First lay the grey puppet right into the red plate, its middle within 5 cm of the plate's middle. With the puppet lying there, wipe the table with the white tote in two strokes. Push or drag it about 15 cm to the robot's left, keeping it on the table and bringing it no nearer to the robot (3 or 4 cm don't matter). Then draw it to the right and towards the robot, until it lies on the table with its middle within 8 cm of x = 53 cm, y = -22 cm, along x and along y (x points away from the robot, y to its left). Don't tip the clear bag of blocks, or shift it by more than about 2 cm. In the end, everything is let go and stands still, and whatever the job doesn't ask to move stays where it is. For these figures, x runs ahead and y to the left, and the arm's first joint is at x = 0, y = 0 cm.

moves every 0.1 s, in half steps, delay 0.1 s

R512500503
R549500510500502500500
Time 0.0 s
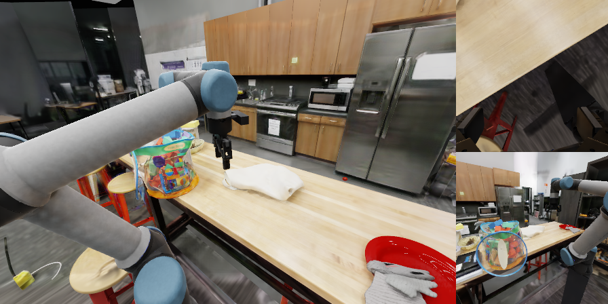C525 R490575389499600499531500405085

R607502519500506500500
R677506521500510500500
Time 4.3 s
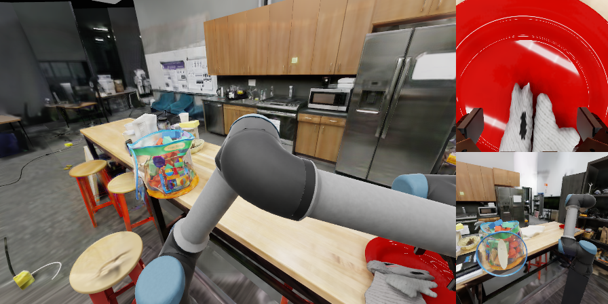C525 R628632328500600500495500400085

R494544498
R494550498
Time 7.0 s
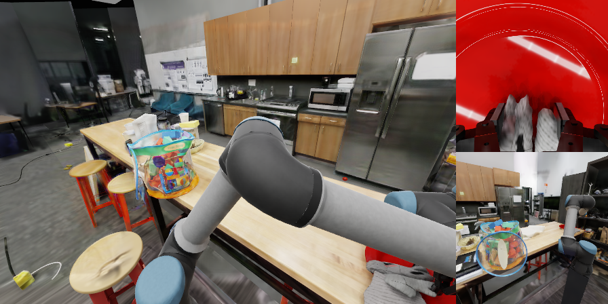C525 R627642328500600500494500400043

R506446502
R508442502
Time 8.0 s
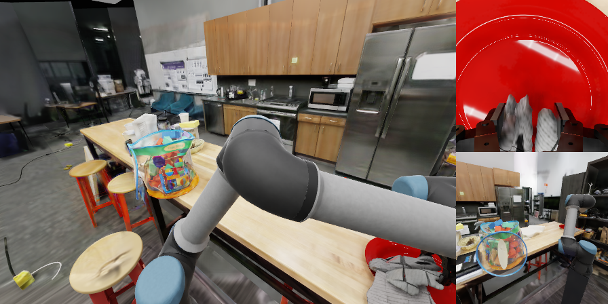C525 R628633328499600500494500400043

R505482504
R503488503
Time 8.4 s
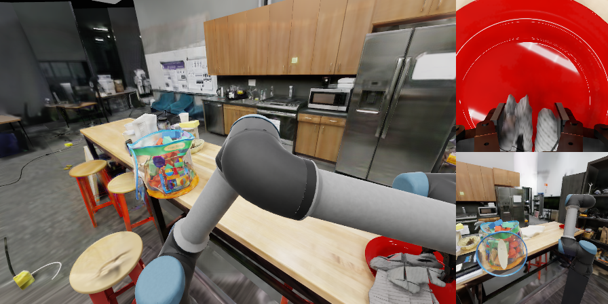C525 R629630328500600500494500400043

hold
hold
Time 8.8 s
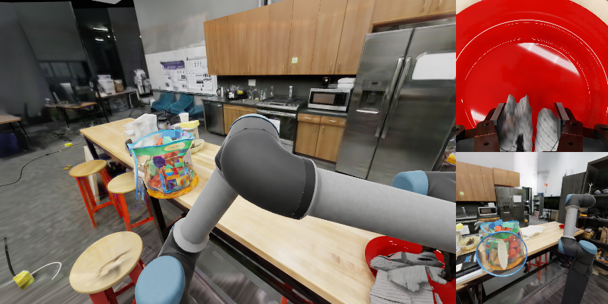C525 R629630329501600500494500400043

R501506498
R501504498
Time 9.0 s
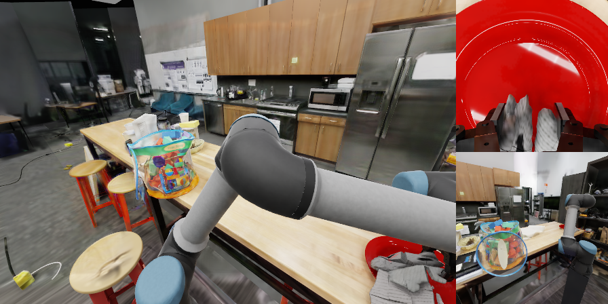C525 R629630329501600500494500400043

R500504500
R500504500
R500504500
R509502505
R520498510
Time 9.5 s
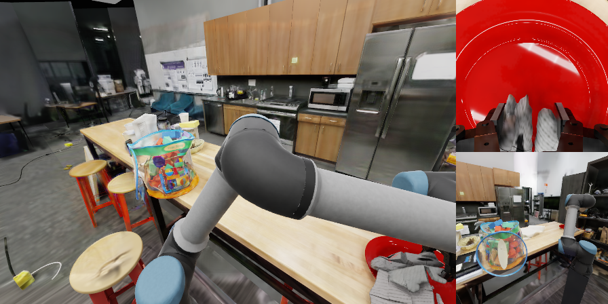C525 R629630329500600500494500400043

R529494515
R536490519
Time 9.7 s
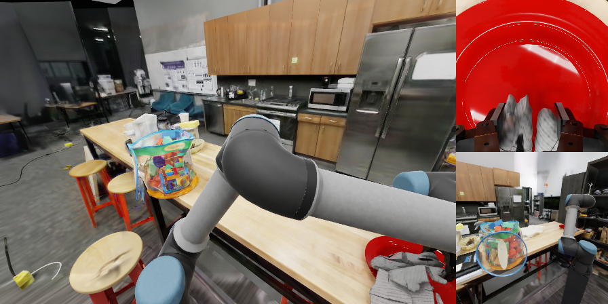C525 R630630329500600500494500400043

R532490518
R534492518
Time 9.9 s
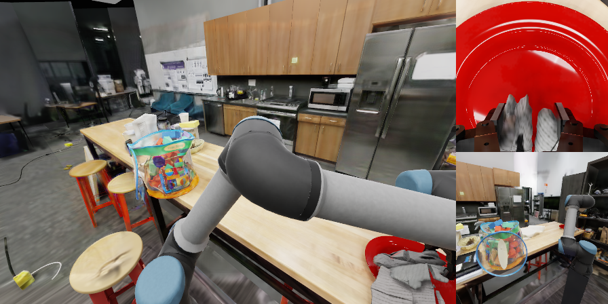C525 R632630330500600500494500400043

R536494519
R539496522
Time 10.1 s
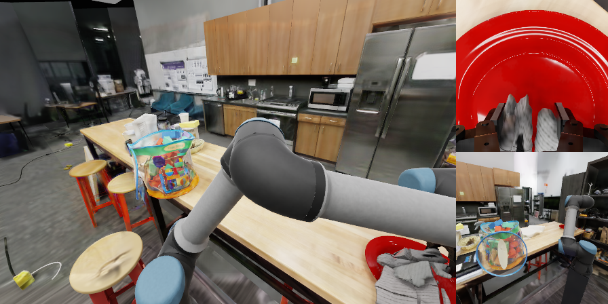C525 R634629331500600500494500400043

R543496523
R545498524
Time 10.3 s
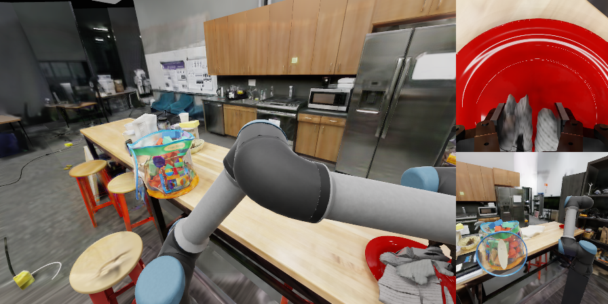C525 R637629332500600500494500400043

R545498524
R543498523
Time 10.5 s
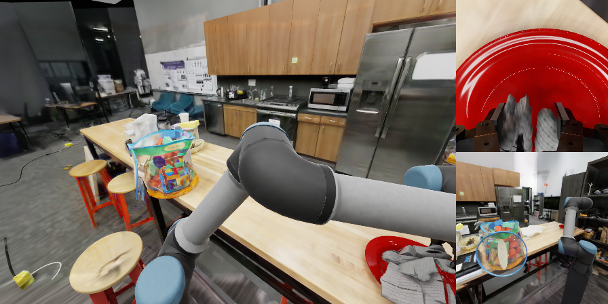C525 R639629333500600500494500400043

R541502523
R539508524
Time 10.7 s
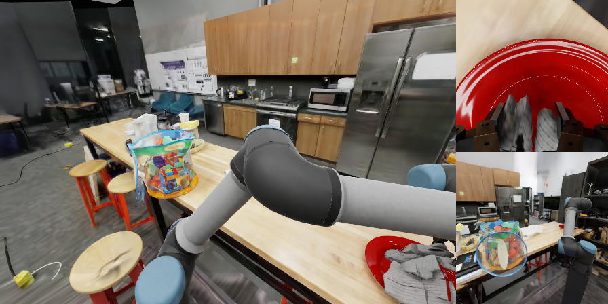C525 R641629334500600500494500400043

R536516521
R532524520
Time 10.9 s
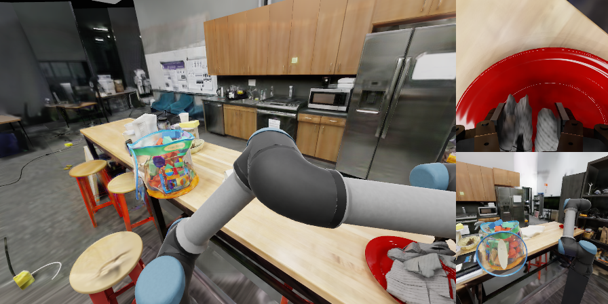C525 R644629336500600500494500400043

R523522515
R519526512
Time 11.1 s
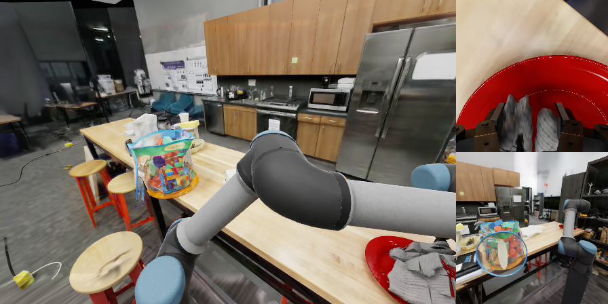C525 R646630336500600500494500400043

R516528511
R514530508
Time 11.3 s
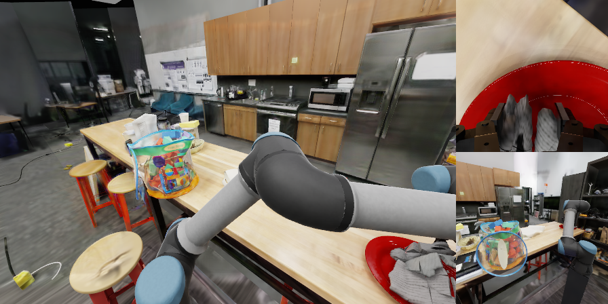C525 R647632337500600500494500400043

R512530508
R508524507
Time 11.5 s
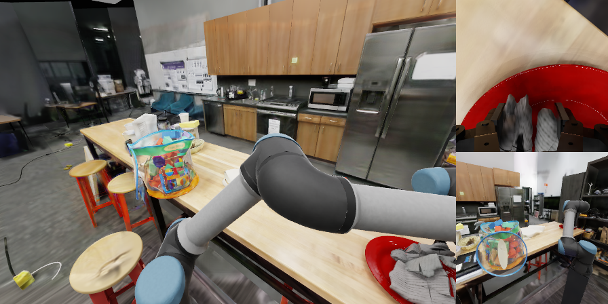C525 R648633337500600500494500400043

R507518506
R503510505500500500524
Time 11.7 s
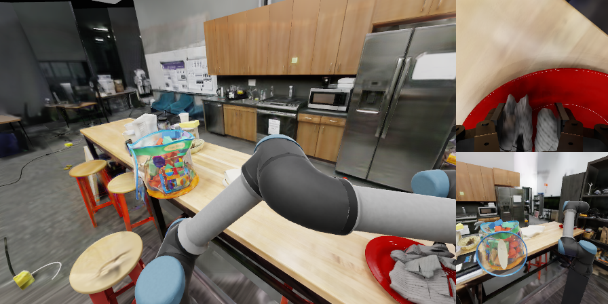C525 R648635338500600500494500400043

R501506504500500500524
R501504502500500500524
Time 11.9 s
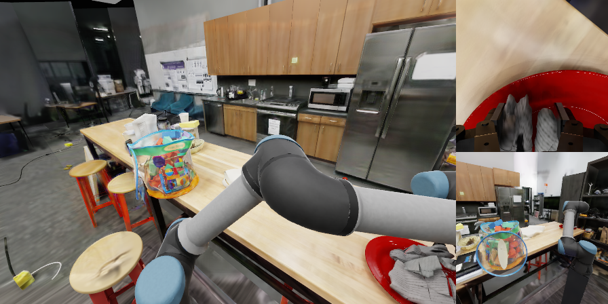C525 R649636338500600500494500400043

R501504502500500500524
R499504502500500500524
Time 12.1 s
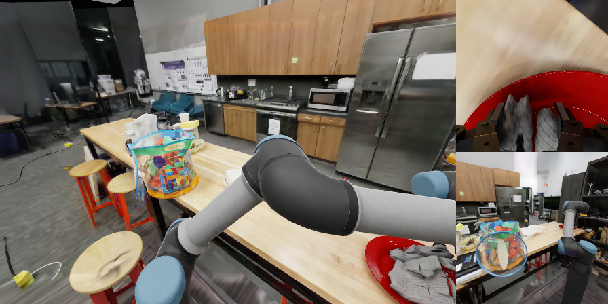C525 R649636338500600500494500400056

R499502502500500500511
hold
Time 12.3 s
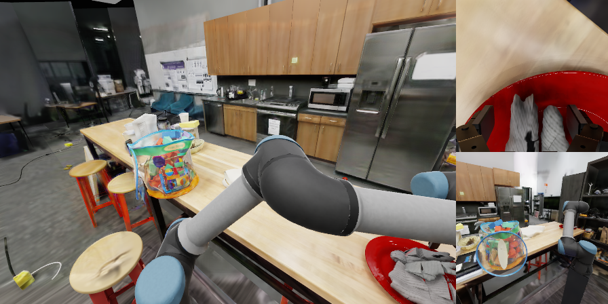C525 R649636338500600500494500400067

hold
hold
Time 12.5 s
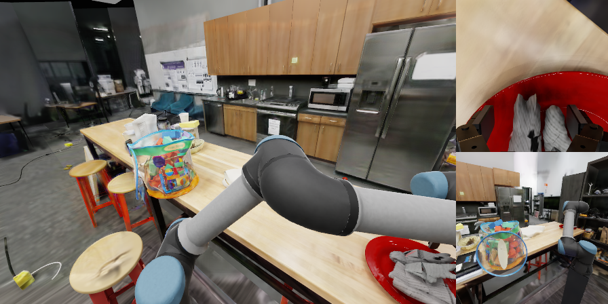C525 R649636338500600500494500400067

hold
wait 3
R500486500500500500518
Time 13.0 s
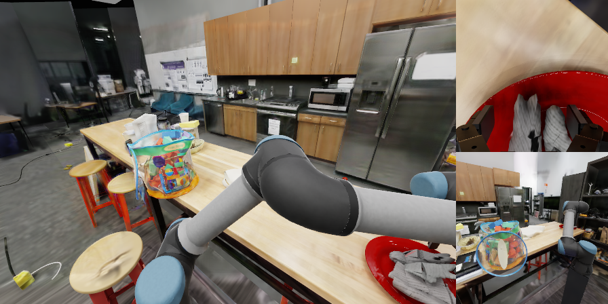C525 R649636338500600500494500400067

R500474500500500500518
R500462500500500500518
